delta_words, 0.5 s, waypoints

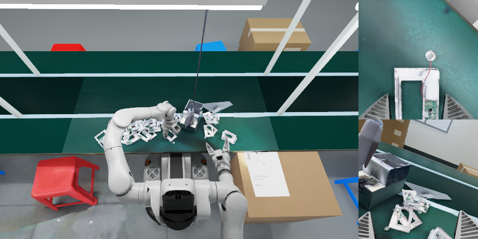R 265 1179 534, -2 36 93, 93 -34 15, 119. L -47 1341 667, 0 100 0, -72 0 -70, 76. Camera 1359, 2 86 51, 100 -2 0

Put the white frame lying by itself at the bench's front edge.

L right 1 down 6 tipaway 0 close 4
